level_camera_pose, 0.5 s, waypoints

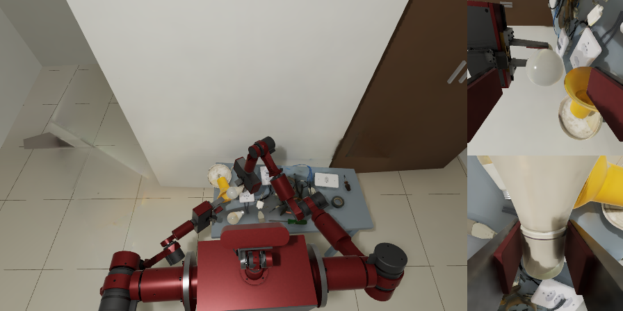R 13 1231 648, -16 99 -5, -50 -4 86, 31. L -93 1208 548, 73 20 65, -15 98 -13, 71. Camera 1382, -2 83 56, 100 3 0
R503808412484599495450496586031 L477802387573520565485598487071

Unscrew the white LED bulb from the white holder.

R503808410484599494436495577000 L483804393574520565486598487070
